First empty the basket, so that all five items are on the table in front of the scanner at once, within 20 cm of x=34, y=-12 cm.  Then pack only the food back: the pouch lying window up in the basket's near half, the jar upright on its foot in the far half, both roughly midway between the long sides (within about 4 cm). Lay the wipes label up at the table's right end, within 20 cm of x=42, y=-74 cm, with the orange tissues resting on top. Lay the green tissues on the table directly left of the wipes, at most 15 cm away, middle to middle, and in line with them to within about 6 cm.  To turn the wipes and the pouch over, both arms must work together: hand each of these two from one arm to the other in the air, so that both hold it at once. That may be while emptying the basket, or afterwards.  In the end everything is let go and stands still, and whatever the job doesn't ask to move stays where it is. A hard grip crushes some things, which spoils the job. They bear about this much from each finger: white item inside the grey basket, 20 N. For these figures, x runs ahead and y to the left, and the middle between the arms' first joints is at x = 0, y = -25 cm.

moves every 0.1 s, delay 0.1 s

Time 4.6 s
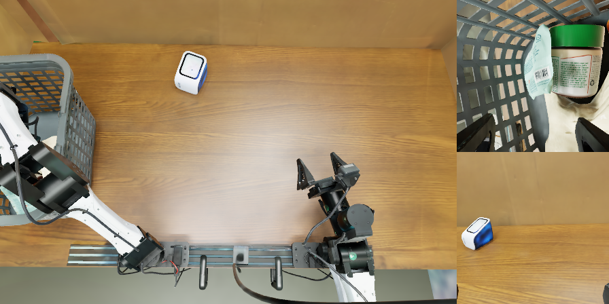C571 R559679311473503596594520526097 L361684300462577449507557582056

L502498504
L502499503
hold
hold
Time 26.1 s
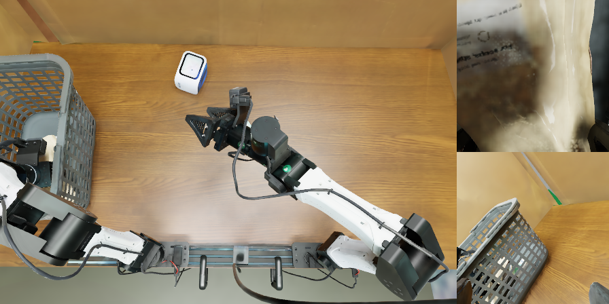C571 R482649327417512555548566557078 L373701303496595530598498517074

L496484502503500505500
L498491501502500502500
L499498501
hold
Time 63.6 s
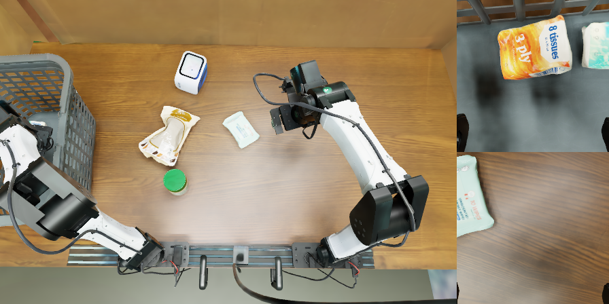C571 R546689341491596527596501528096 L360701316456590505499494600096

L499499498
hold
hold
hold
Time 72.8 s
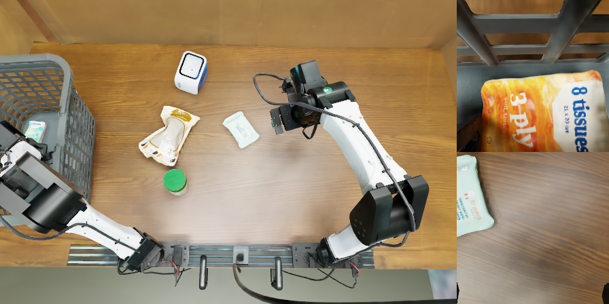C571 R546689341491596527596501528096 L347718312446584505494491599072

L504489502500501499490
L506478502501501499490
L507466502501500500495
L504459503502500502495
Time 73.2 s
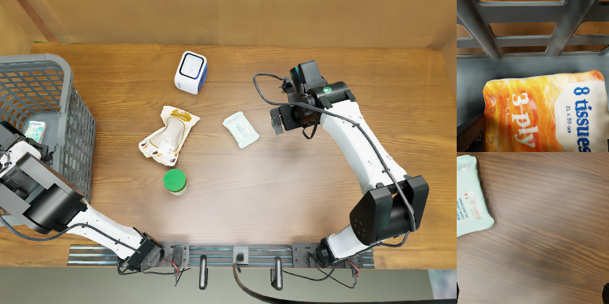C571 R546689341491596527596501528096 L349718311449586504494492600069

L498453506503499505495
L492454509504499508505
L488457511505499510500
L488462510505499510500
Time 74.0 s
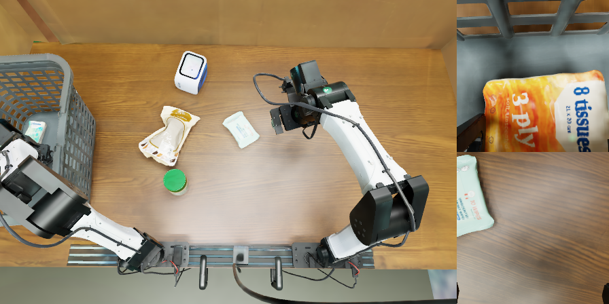C571 R546689341491596527596501528096 L352711311452587505495492600069

L492480503501499506500
L496493500
L499501498
L499502498
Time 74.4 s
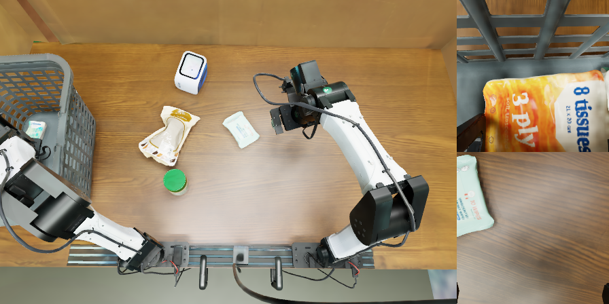C571 R546689341491596527596501528096 L350706312447585506495490599069

L500502499
L500502500
L500502500
L500502500
hold
L501502500
L500502500
L500502500
L504494500500502499500
L508486499500503498500
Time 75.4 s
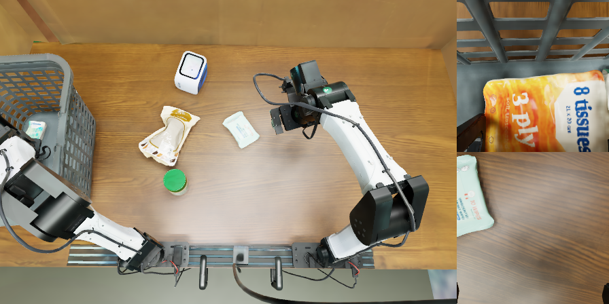C571 R546689341491596527596501528096 L350706312447585505494490599069

L516466499501507498500
L521446502502510500500
L526424504505514502500
L531416505505517502500
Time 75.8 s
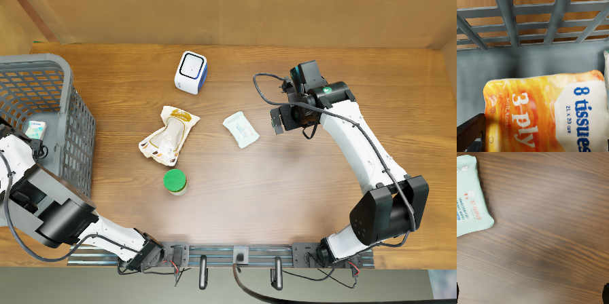C571 R546689341491596527596501528096 L355697310451587505498493600069

L537418504505520501500
L539422505505521501500
L542432505504522501500
L544438505503522502500
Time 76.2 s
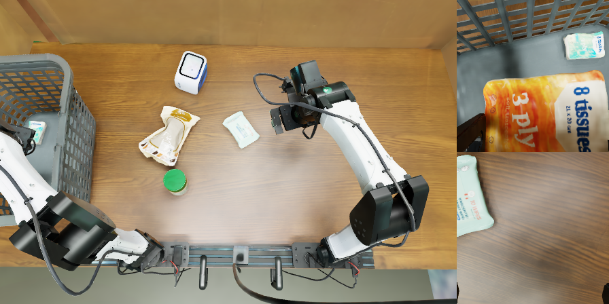C571 R546689341491596527596501528096 L368667308453587517518490598069

L550445504502524502500
L555449503501525503500
L559459503501526503500
L562467503500526503500
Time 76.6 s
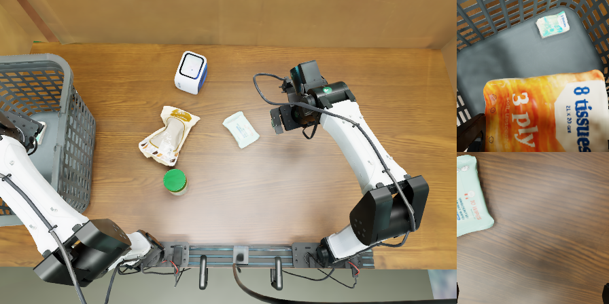C571 R546689341491596527596501528096 L383652308456586526537491592069

L566481503499526503500
L569490503498526502500
L572505500497526501500
L572520497494525499500
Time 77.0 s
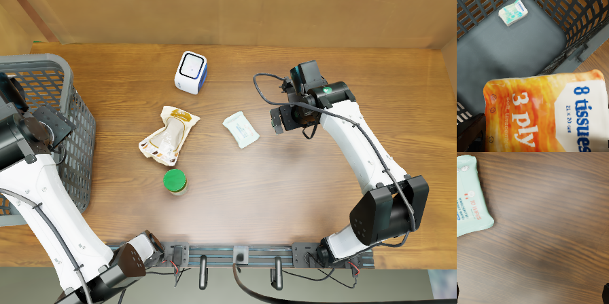C571 R546689341491596527596501528096 L406643309461583540563492578069

L572532495493525499500
L573539495493525498500
L572544494495524498500
L570546496496522498500
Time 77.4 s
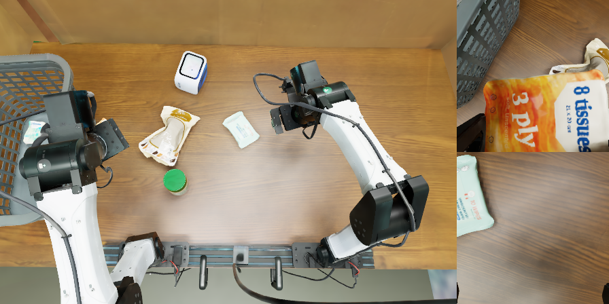C571 R546689341491596527596501528096 L432650308476586546585495552069

L568549496497521498500
L566551495497520498500
L563554494497519498500
L562556493497518498500
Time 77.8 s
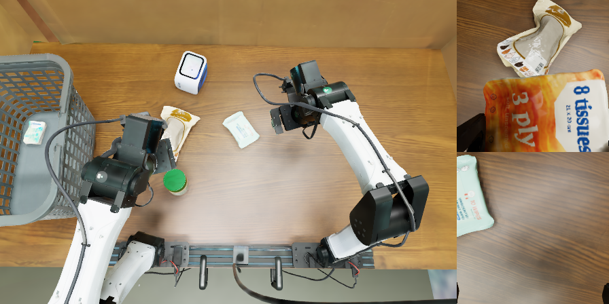C571 R546689341491596527596501528096 L458664307493586550597494523068

L560559492497518498500
L558562491497517499500
L555567490497518500500
L552571488497518502500
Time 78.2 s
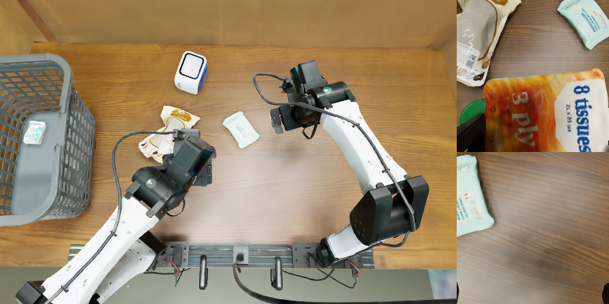C571 R546689341491596527596501528096 L481680305511585552599489497068

L546575487498518503500
L541578486498518504500
L527577486498516505500
L515575487497514506500
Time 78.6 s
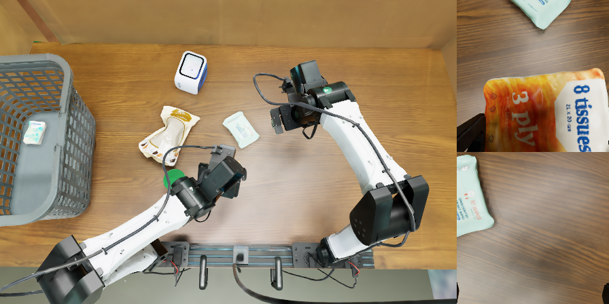C571 R546689341491596527596501528096 L501701304525582551596486476068

L502562488497509507500
L495551487496506507500
L492539488496504505500
L491534490497503504500
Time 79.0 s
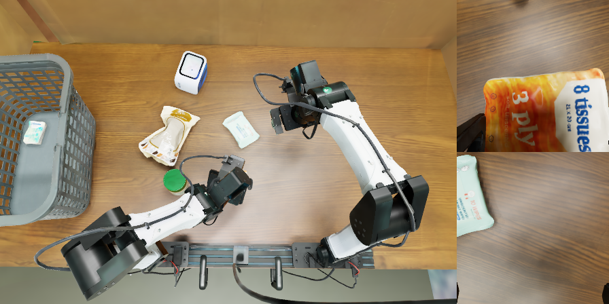C571 R546689341491596527596501528096 L505717303527583550594489468068

L491526490497503504514
L490519490496502504508
L492514491497502503514
L492513491497502503509
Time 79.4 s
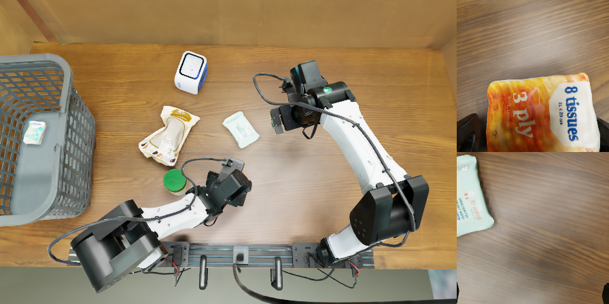C571 R546689341491596527596501528096 L505721303526583549594489468080

L490505487497502503506
L488498483497502503500
L484476477497499502500
L483457476498496500500
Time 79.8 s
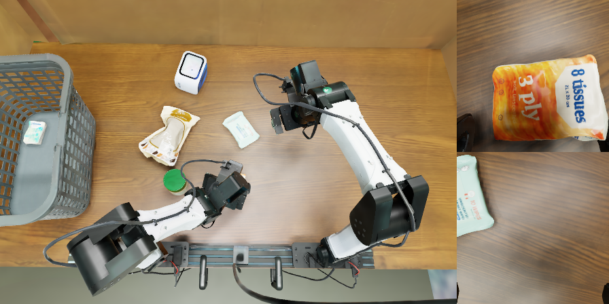C571 R546689341491596527596501528096 L502721299523586546594492467087

L476439484498486498500
L473426496499477497500
L464424506499471497500
L457428511500468497500
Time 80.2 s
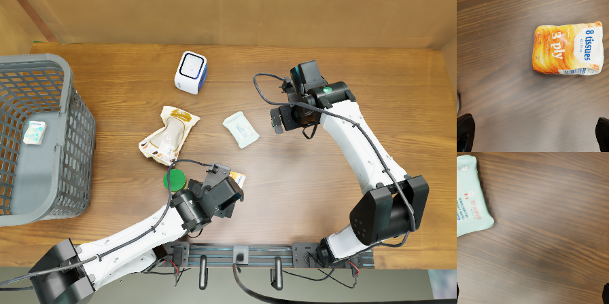C571 R546689341491596527596501528096 L491703291512590542597497477087

L448434515500466498500
L444438516501467498500
L440442518502467499500
L437445517502469500500
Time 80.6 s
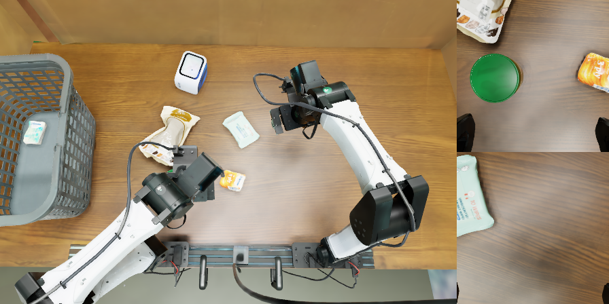C571 R546689341491596527596501528096 L473681295496591540599499513087

L435448517502470501500
L434452517501471502500
L432457517500473503505
L431460516500474503505
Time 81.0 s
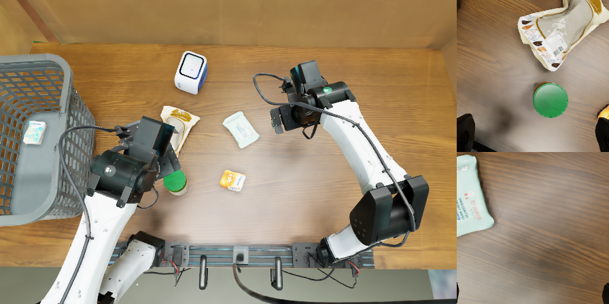C571 R546689341491596527596501528096 L447661302477590537584499554089

L429464516501475502500
L428467516502475501500
L429474515502476500500
L430480515502477499500
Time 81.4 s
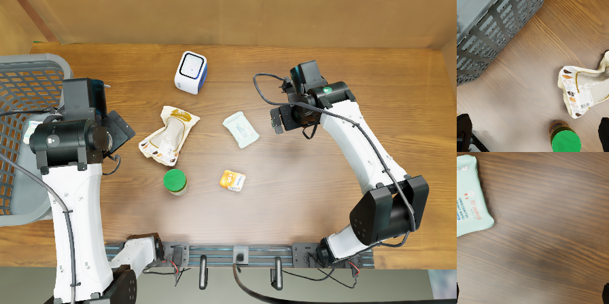C571 R546689341491596527596501528096 L425650308465588531564498577092

L433490515503478497500
L436497515505479496500
L438507517506480496505
L438512519508480496505
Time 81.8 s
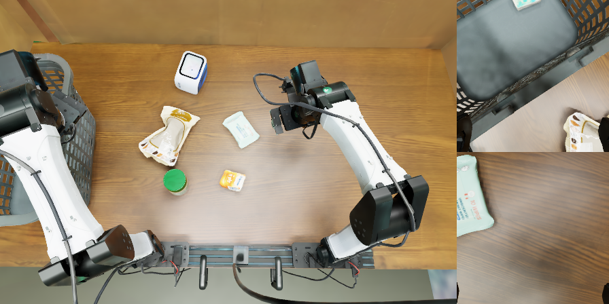C571 R546689341491596527596501528096 L402647314459588524541495591093

L441523520507480495500
L443530520507481494500
L448540521505483495500
L451546521503485496500
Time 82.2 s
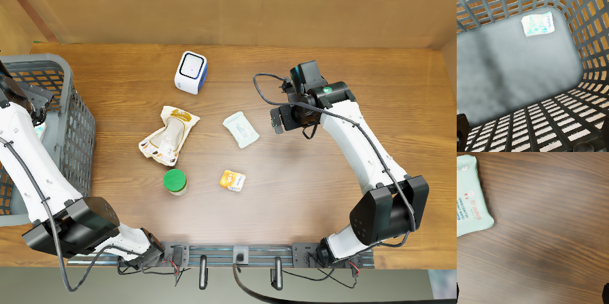C571 R546689341491596527596501528096 L382654322456588520522488597096

L456553521501488498500
L459560518498489499500
L464571516495491500500
L466580514492492501500
